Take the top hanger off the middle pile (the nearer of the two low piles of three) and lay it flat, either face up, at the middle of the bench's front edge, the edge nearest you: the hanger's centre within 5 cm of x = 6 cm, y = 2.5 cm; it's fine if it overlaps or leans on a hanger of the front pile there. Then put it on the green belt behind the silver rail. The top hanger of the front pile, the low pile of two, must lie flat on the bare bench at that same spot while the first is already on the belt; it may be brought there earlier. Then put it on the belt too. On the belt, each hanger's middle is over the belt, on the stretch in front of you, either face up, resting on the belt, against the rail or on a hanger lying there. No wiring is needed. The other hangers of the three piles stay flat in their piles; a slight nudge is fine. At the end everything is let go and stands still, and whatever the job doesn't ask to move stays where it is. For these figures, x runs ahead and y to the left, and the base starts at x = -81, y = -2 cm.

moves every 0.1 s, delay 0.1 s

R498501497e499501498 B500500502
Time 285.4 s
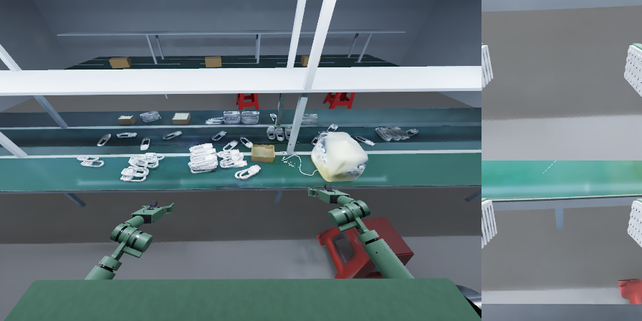C543 R607687391500567574600502499086e613639251 L396699374499568573600503499087e391641235 E500543

R493502487498499499500e498502491
R487504474497498498500e496503483
R482505463496496497500e494504474
R479506452494496496500e493504468
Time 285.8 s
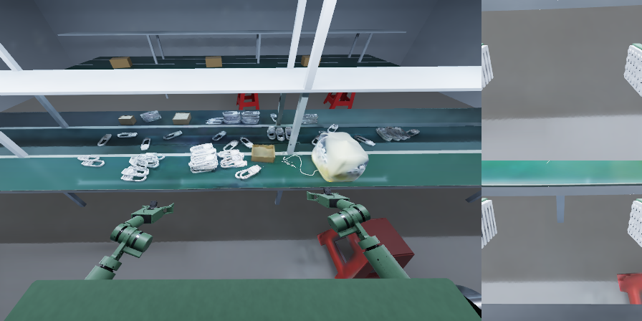C543 R603688383500570572600499501086e612640245 L396699374499568573600503499087e391641235 E500543

R478502444494497497500e492503462
R478499436494497498500e491501456
R481496431493497498500e490498453
R485492428492498499500e489494452
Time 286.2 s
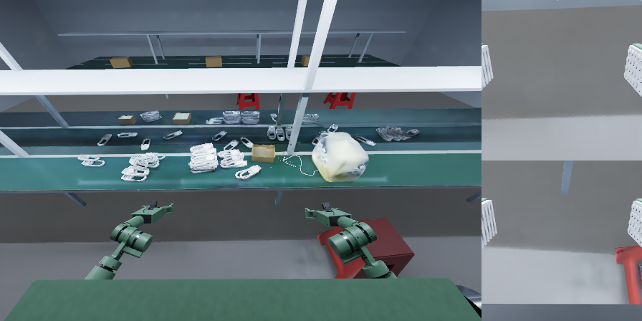C543 R594688356500576565600494507086e609640229 L396699374499568573600503499087e391641235 E500543

R489487427492499499500e488491452
R493484428492501500500e489487452
R498483431492502502500e490485454
R502483434493503502500e490482457
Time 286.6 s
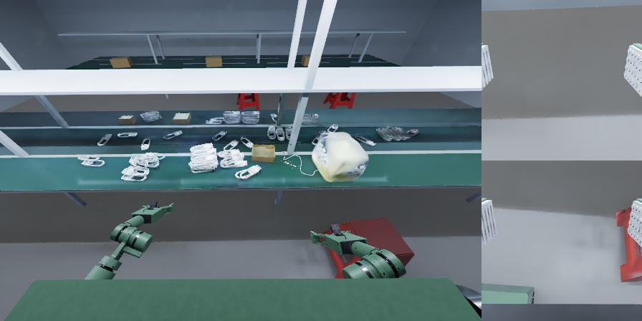C543 R591682324501584555600495507086e604636209 L396699374499568573600503499087e391641235 E500543

R505483440493504502500e491481461
R506484448493504503500e492484470
R507487458494503503500e493486477
R506491469495503502500e495489484
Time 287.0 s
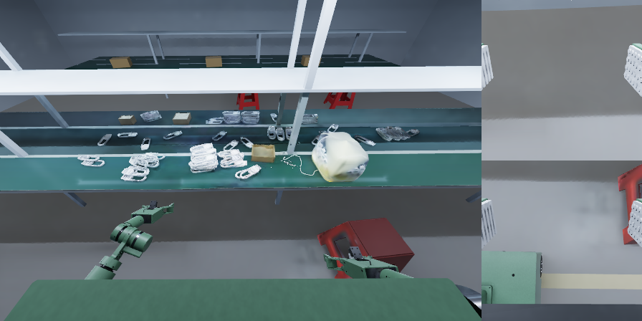C543 R593674300500589545600498502086e600629193 L396699374499568573600503499087e391641235 E500543

R503494483497502501500e496494491
R500498494e499497496
hold
hold
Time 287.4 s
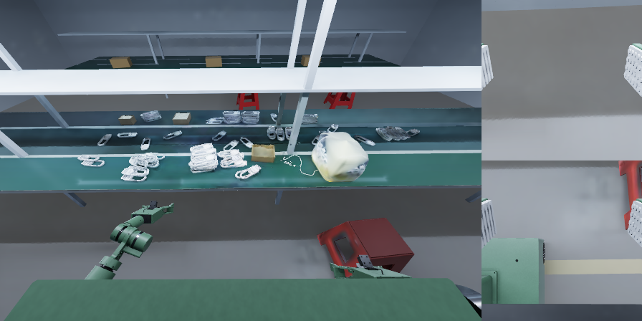C543 R595672293500591542600500500086e599627190 L396699374499568573600503499087e391641235 E500543

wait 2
L504500499499501500500e501500501
L515499497498504500500e502500503
L530496495496507501500e504501506
L543495490493511501500e507501510
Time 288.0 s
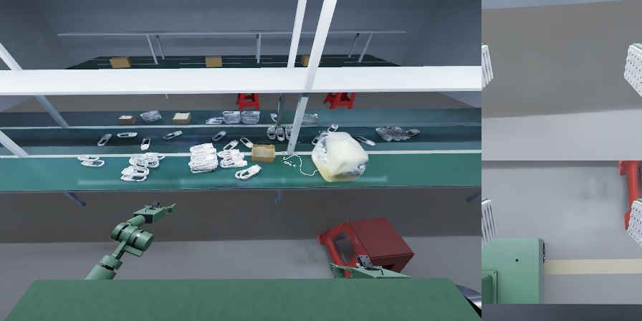C543 R595672293500591542600500500086e599627190 L401699373502570571600503495087e392642236 E500543

L555491486492515500500e508501512
L563487480492519501500e509501513
L568484473492522501500e510500513
L569481467493525501500e510500514
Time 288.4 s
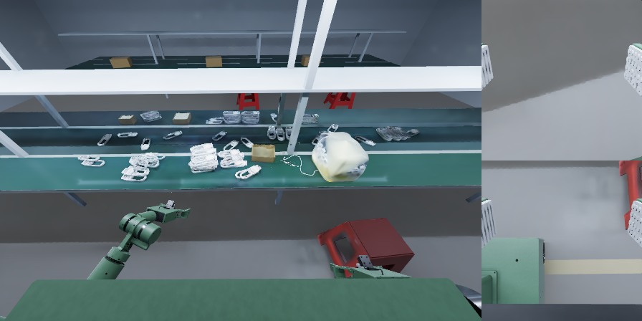C543 R595672293500591542600500500086e599627190 L427695364517579559595503468087e396642241 E500543

L567477461494527502500e511499514
L561476457495528502500e511499514
L553476456496528502500e510499514
L542477458497525502500e509498512
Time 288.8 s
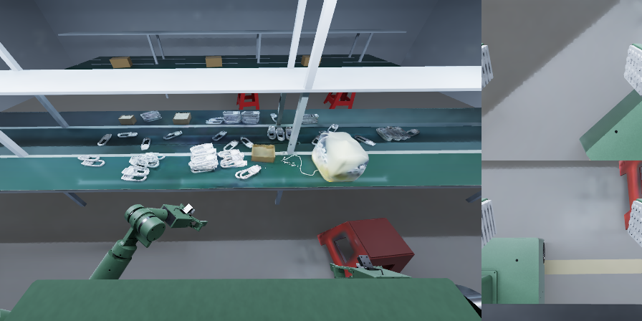C543 R595672293500591542600500500086e599627190 L455686346536585539573501432087e400641247 E500543

L531480465499522501500e507499509
L521485473500517501500e505499507
L512491484500509501500e503499504
L505497495e502500502
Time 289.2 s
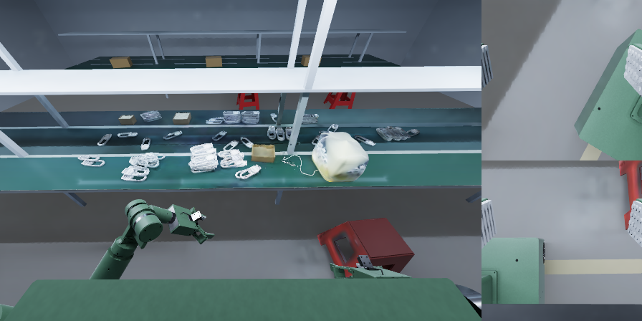C543 R595672293500591542600500500086e599627190 L467678332543587525550500413087e403641251 E500543

hold
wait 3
B505499500
B509498500
B514497500
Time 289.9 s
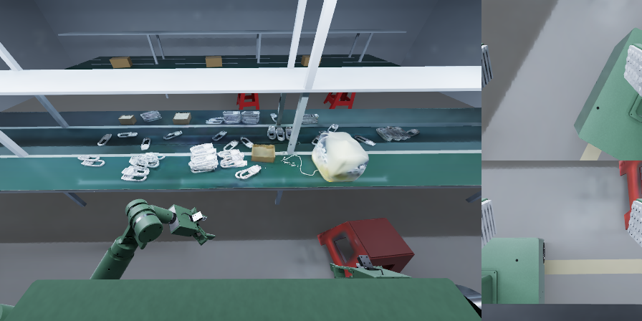C543 R595672293500591542600500500086e599627190 L468678331543587524548500412087e403641252 E500543

B518496500
B519495500
B519495500
B519495500
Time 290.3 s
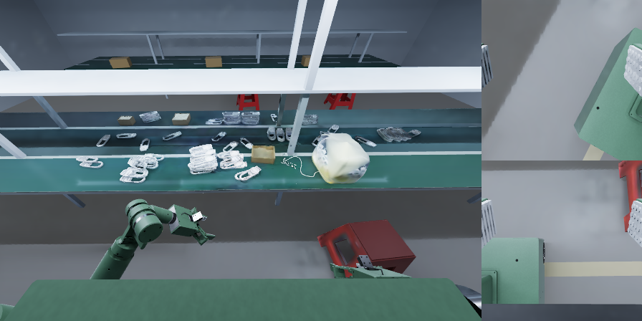C544 R592677294500591542600500501086e598631191 L465682330543587525550500413087e402645250 E500543

B519495500
B519495500
B519495500
B519495500
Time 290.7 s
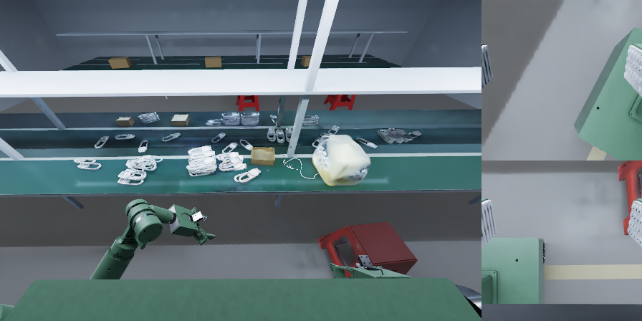C543 R593675295500591542600500500086e597630191 L466681332544587524548500412087e402644253 E500543

B519495501
B518495500
B518495500
B518494501
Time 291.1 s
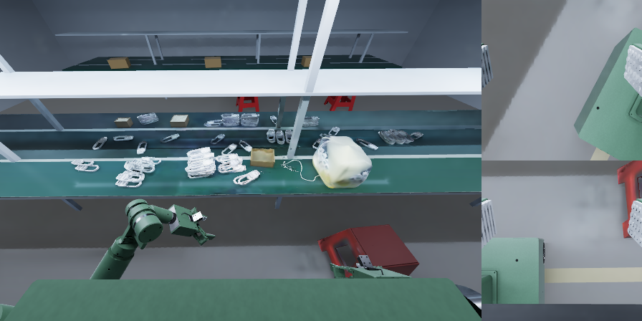C543 R592672295500591542600500499086e596626191 L466678333544587524548500412087e401641254 E500543

B519494501
B519494500
B519495500
B519495500
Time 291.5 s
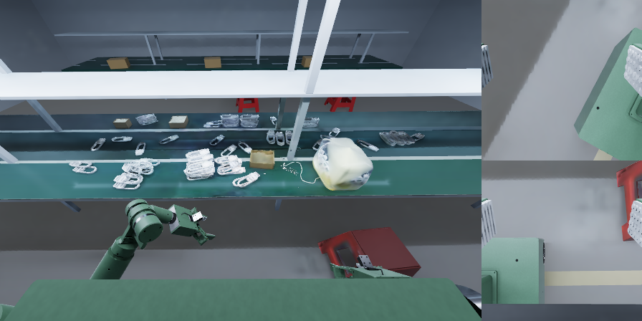C543 R592673296500591542600500499086e596628192 L466679334544587524548500412087e401642255 E500543

B519495500
B519495500
B519495501
B519495501
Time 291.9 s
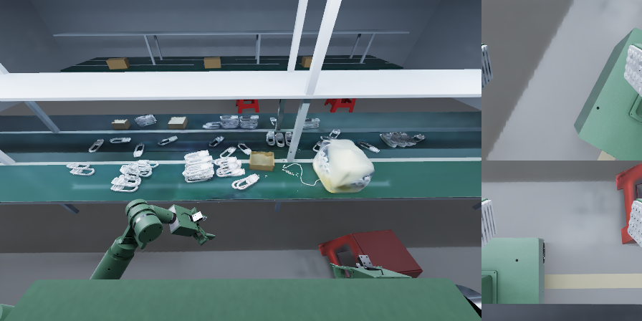C542 R592676296500591542600500500086e597630192 L465681333543587525549500413087e400644253 E500543

B519495500
B519495500
B519495500
B519495500
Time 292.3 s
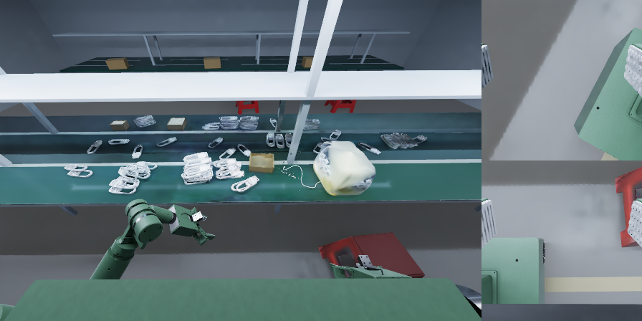C543 R593675294500591542600500500086e597629191 L466680332543587524548500412087e401643253 E500543

B519495501
B518495501
B518495500
B518495500
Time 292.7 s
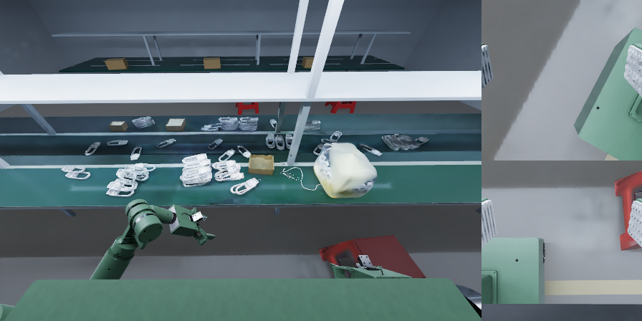C543 R592672295500591542600500500086e597627191 L466678332543587524548500412087e401641253 E500543

B519494500
B519494500
B519494500
B519495501
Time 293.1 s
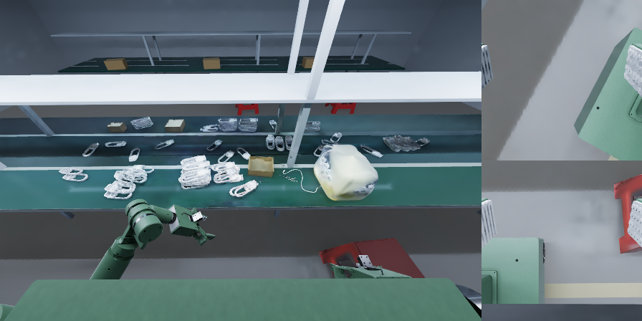C543 R592673289501591542600500499086e596628186 L466679328544587524547500412087e400642249 E500543

B519495501
B519495500
B519495500
B519495500
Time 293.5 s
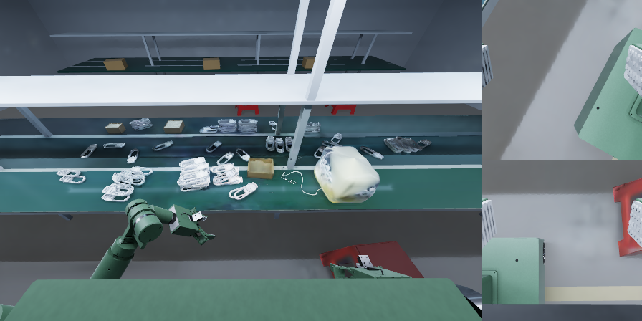C543 R593672294500591542600500500086e597626191 L466678332543587524548500412087e401641252 E500543

B519495500
B519495501
B519495501
B518495500
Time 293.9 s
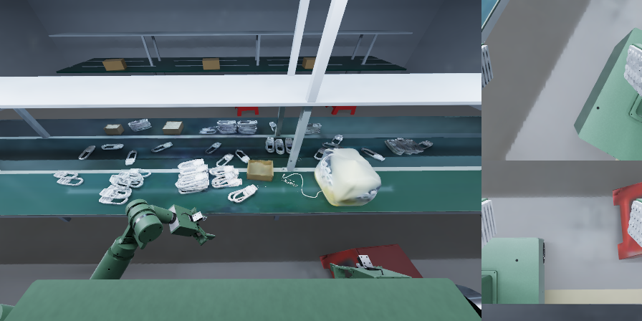C543 R593674295500591542600500499086e597628192 L466679334544587524548500412087e401642255 E500543

B518495500
B518495500
B519495500
B519495501
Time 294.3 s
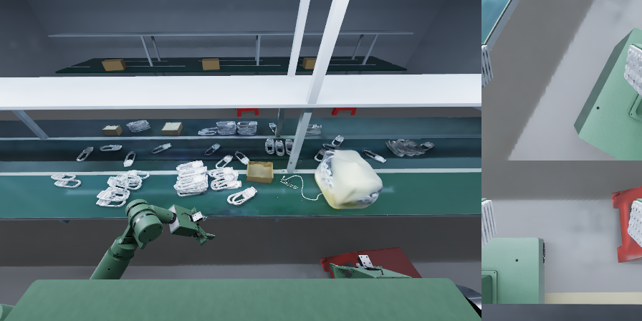C543 R593674294501591542600500499086e596628191 L466680333544587524548500412087e401643254 E500543

B519495501
B519494500
B519494500
B519494500
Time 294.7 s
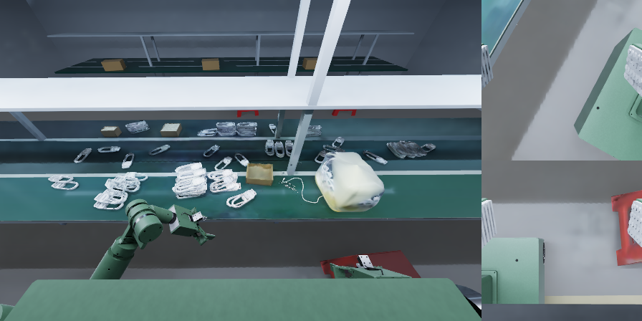C543 R588672294500591542600500499086e592626190 L462677332544587524548500412087e397640253 E500543

B519495500
B519495501
B519495501
B519495500
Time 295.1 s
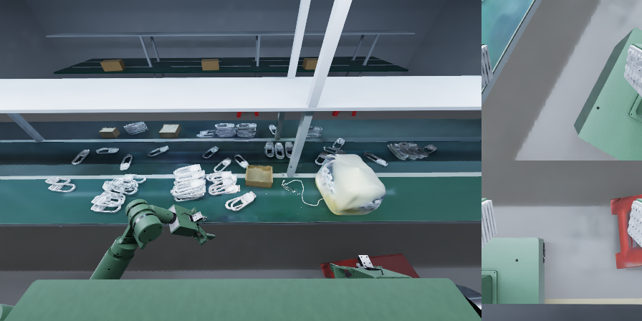C544 R589678294500591542600500500086e593633191 L462684332543587524548500412087e397647252 E500543

B519495500
B518495500
B518495500
B518495500
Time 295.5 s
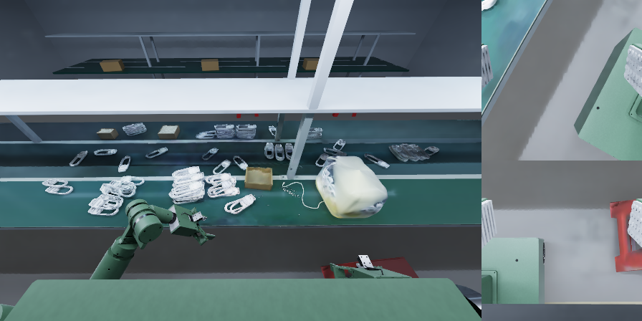C543 R592673295501591542600500498086e595627192 L466678335544587524547500412087e400641256 E500543

B519495501
B519495501
B519495500
B519495500
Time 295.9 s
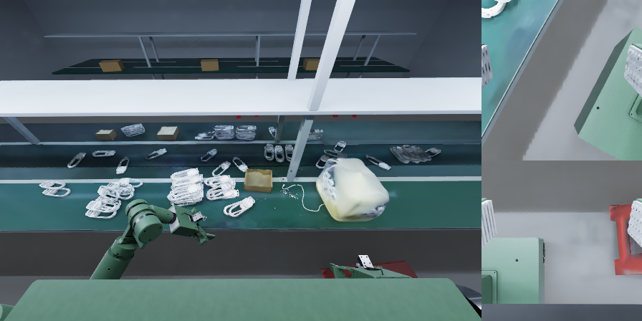C543 R593673293501591542600500499086e596628190 L467679333544587524547500412087e401642254 E500543

B519495500
B519494500
B519494500
B519494500
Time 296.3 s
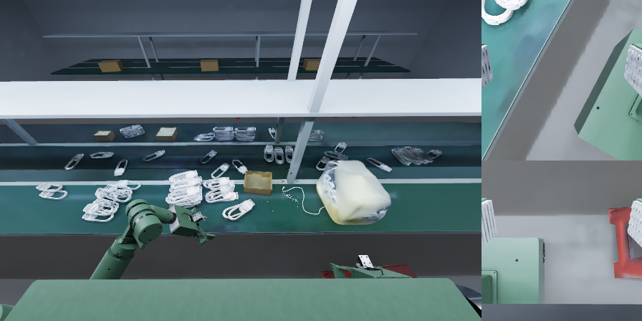C543 R593672294500591542600500499086e597626191 L467677332544587524548500412087e401640253 E500543

B519495501
B519495501
B519495500
B519495500
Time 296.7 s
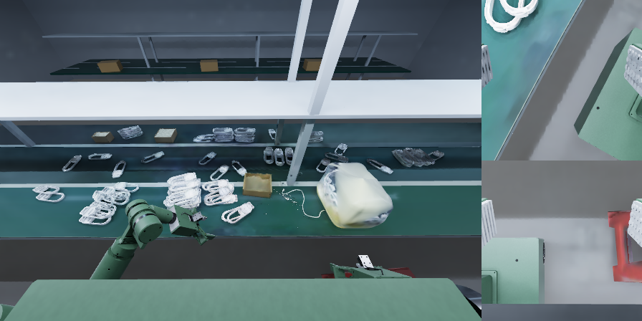C543 R597673295500591542600500500086e602628191 L470679332543587525549500413087e406642252 E500543

B518495500
B518495500
B518495501
B519495501
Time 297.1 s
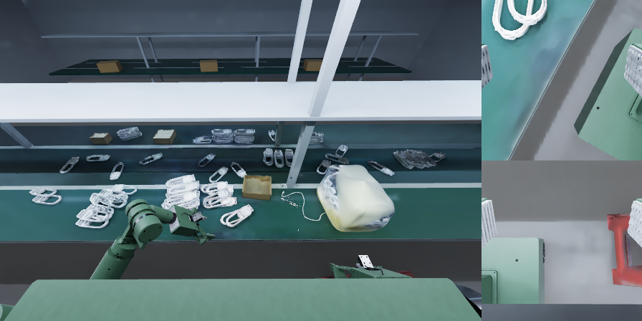C543 R589676292500591542600500499086e593630189 L463681330544587524548500412087e398644251 E500543

B519495501
B519495500
B519495500
B519495500
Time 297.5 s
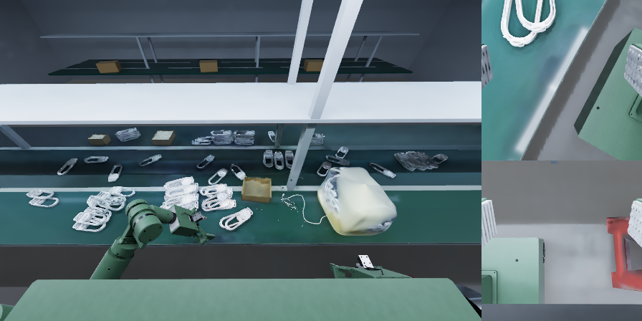C543 R595676297500591542600500500086e600631193 L469682334543587524548500412087e404645255 E500543

B519495500
B519495500
B519494501
B519494501
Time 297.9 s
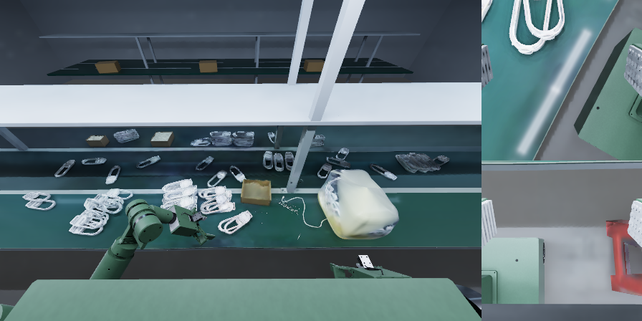C543 R595672297500591542600500501086e601627194 L467678332543587525550500413087e404641252 E500543

B519494500
B519495500
B519495500
B518495500
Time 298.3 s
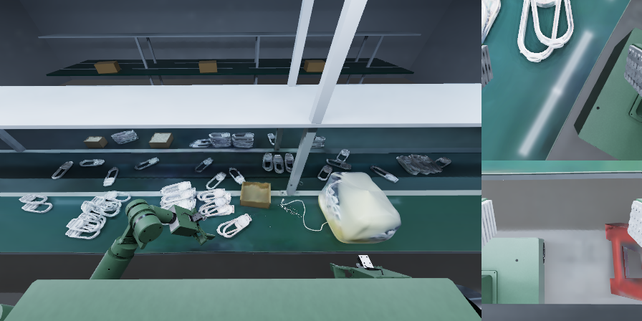C543 R590675294501591542600500497086e592629190 L464680334544587523546500411087e398643256 E500543

B518495501
B518495501
B519495500
B519495500
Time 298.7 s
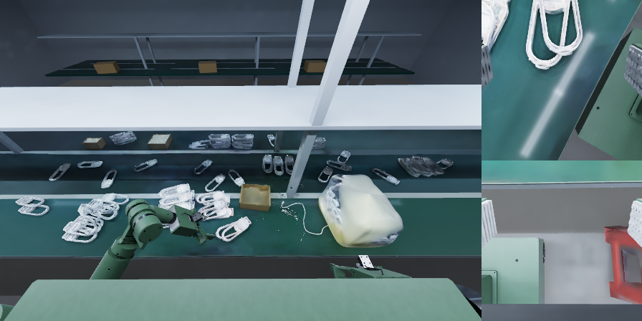C543 R598673293501591542600500499086e601628189 L471679332544587524547500412087e406642253 E500543

B519495500
B519495500
B519495500
B519495501
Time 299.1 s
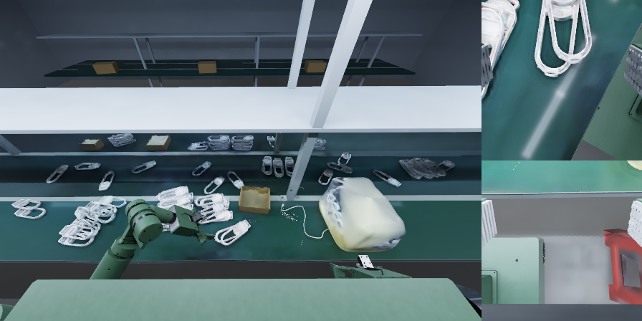C543 R595673295500591542600500499086e599627191 L468678333544587524548500412087e403641254 E500543

B519495501
B519495500
B519494500
B519494500
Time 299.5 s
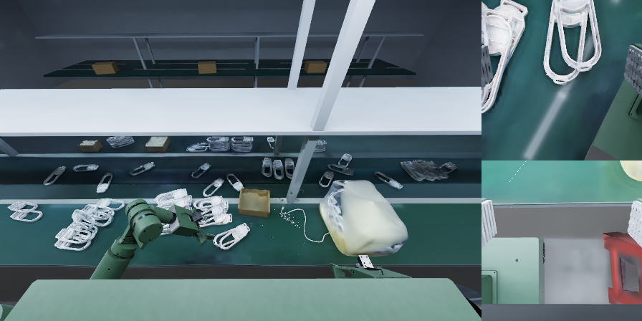C543 R593676294500591542600500500086e598630190 L466681330543587525549500413087e402644251 E500543

B519494500
B518495501
B518495501
B518495500
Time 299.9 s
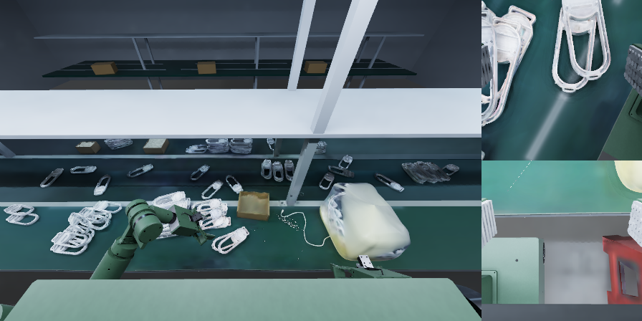C543 R596676291500591542600500499086e600631188 L469682329544587524548500412087e404645251 E500543

B519495500
B519495500
B519495500
B519495501
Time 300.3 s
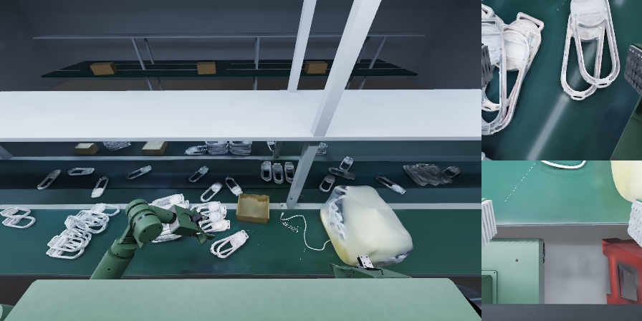C543 R593675293500591542600500499086e597629190 L467681332544587524548500412087e402644253 E500543

B519495501
B519495500
B519495500
B519495500
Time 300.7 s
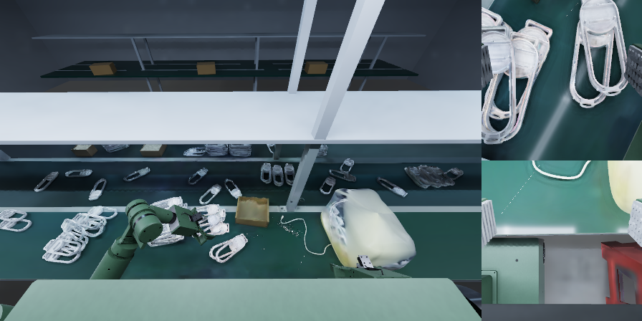C543 R593674292501591542600500499086e597628188 L467679331544587524547500412087e401642252 E500543

B519495500
B519495500
B514496500
B509497500
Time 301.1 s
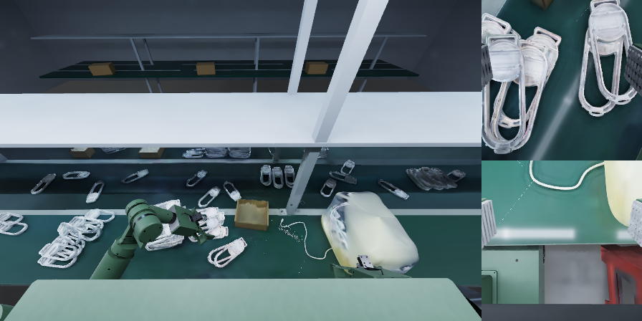C544 R594675292501591542600500499086e598629188 L468680330544587524547500412087e403643251 E500543

hold
hold
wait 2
L496507502e496500498
L487525506e488502492
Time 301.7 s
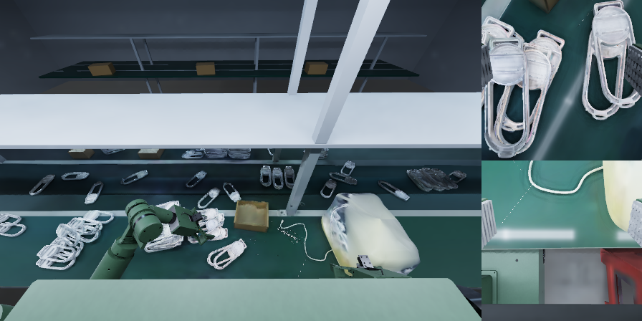C543 R592674294500591542600500500086e596628191 L465680332544587525548500412087e400642252 E500543

L475543509499499500500e481502486
L466551510499497500500e477501483
L464547508500496500500e479500484
L474531503e486500489
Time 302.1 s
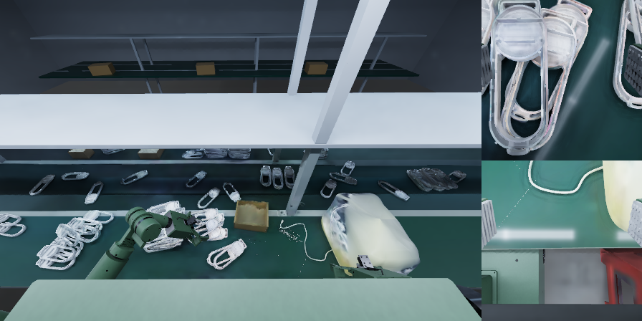C543 R592674294500591542600500500086e596628191 L454697337544586526551500414087e393643247 E500543

L489512500e495500497
L498502500
hold
hold
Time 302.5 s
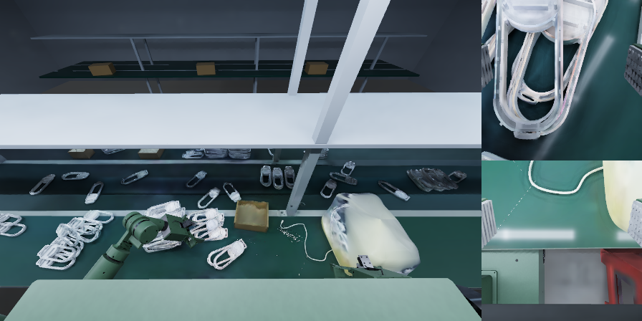C543 R592674294500591542600500500086e596628191 L449703337543586526552500415087e390643244 E500543

hold
L501503501500500500460
L502506501500500500460
L502507501500500500460
L502506501500500500473
L502505501500500501492
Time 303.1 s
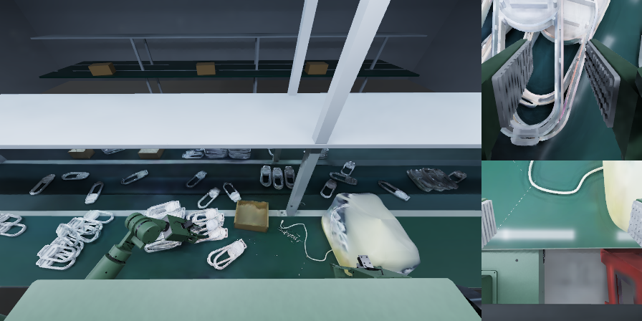C543 R592674294500591542600500500086e596628191 L450705338543586526552500415034e390643244 E500543

L502505501
L502504501
L501503501
L501503501
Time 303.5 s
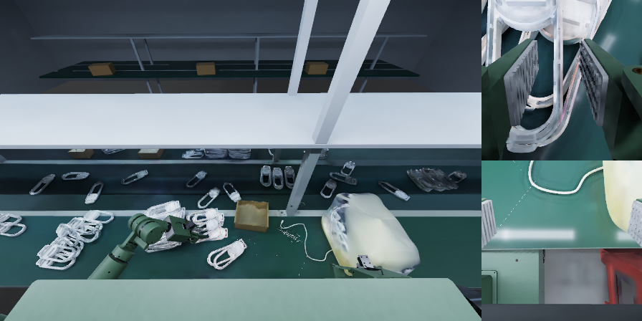C543 R592674294500591542600500500086e596628191 L450707338542587526552500415030e391643244 E500543

L501503501
L501503501
L501503501
L501502500
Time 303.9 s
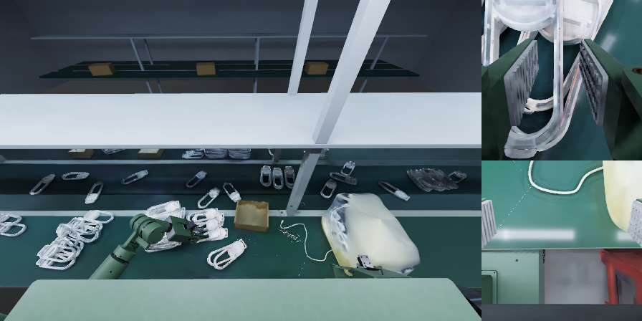C543 R592674294500591542600500500086e596628191 L451709338542587526552500415030e391643244 E500543

L501502500
L500502501
L500502501
L501502500
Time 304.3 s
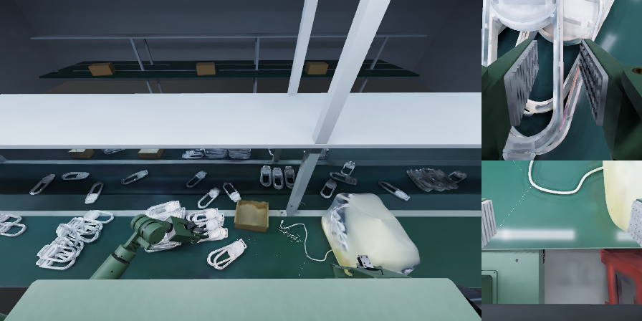C543 R592674294500591542600500500086e596628191 L451710338542587526552501415030e391643245 E500543

L501502500
L501502501
L501502501
L501502500
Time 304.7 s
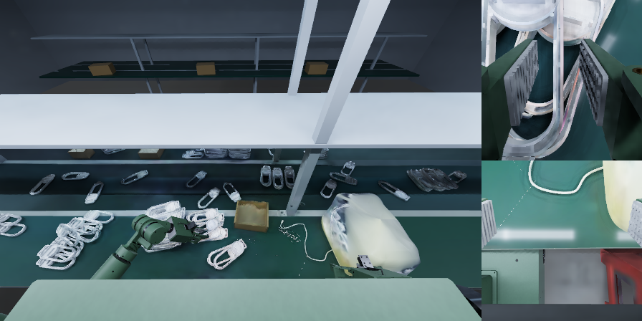C543 R592674294500591542600500500086e596628191 L452710339542587526552500415030e392643245 E500543

L500502500
hold
hold
hold
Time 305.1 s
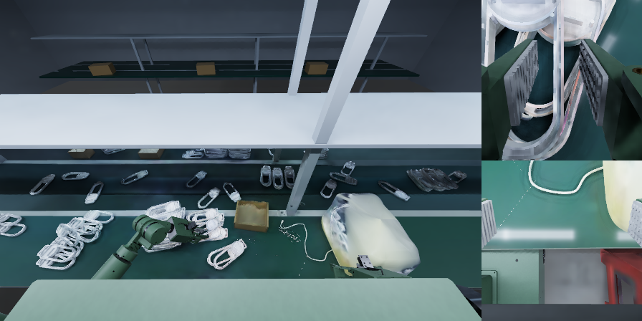C543 R592674294500591542600500500086e596628191 L452711339542587526552501415030e392643245 E500543

hold
L500500500499500500470
L500500500499500500470
L500500501500500500482
L500500500500500500494
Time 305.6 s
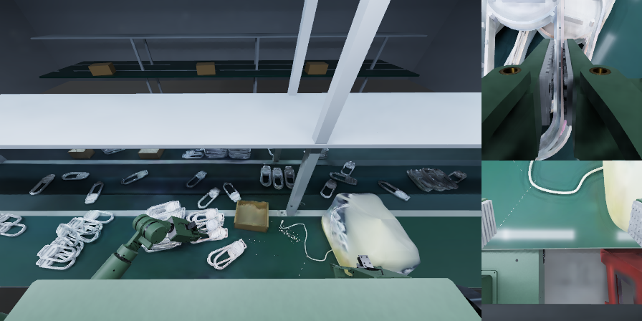C543 R592674294500591542600500500086e596628191 L452711339542587526552500414006e392643245 E500543

L500500500500500500494
L500500500500500500494
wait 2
L500494500
L500488500
L501487501
